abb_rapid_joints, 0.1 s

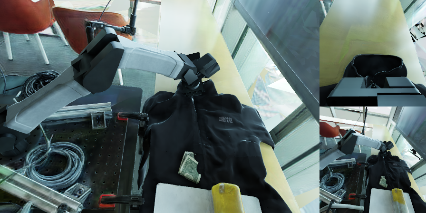R joints 25 149 128 -31 -31 -65, 548 318 36, 26 69 -68, 92 3 39, 10. Camera 359 -226 538, 7 67 -74, 99 4 13
MoveAbsJ [25.4,149.1,127.9,-30.5,-30.6,-64.9], vmax, fine, tool0;
g_MoveTo 10.0;

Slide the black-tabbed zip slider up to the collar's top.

MoveAbsJ [25.3,151.1,130.5,-30.5,-31.7,-64.6], vmax, fine, tool0;
g_MoveTo 7.2;
